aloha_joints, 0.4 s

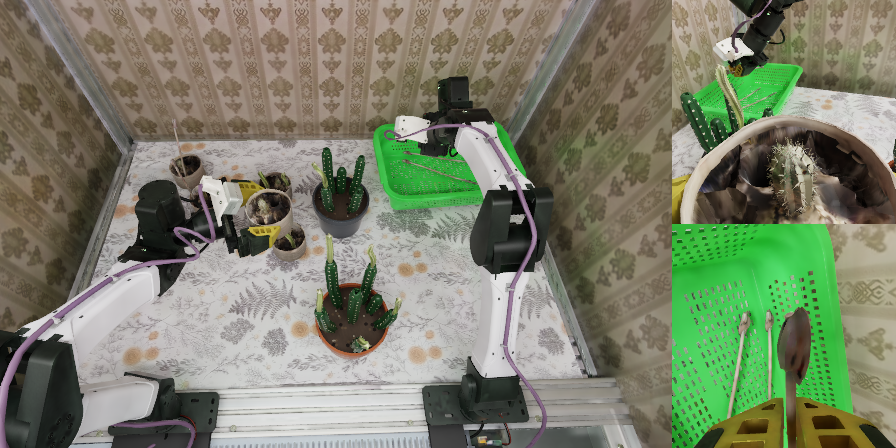R joints 2 130 120 -41 -4 -79, 592 -267 158, 63 9 -78, 78 -15 61, 4. L joints -12 75 40 24 58 11, 310 95 254, 34 -93 -11, -94 -34 -1, 82. Camera -91 -12 840, 54 -3 -84, -3 -100 2
[-0.207, 1.314, 0.691, 0.424, 1.004, 0.184, 0.88, 0.040, 2.265, 2.089, -0.707, -0.063, -1.385, 0.04]

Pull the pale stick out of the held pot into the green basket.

[-0.207, 1.314, 0.691, 0.424, 1.004, 0.184, 0.76, 0.008, 2.381, 2.127, -0.772, -0.054, -1.473, 0.00]
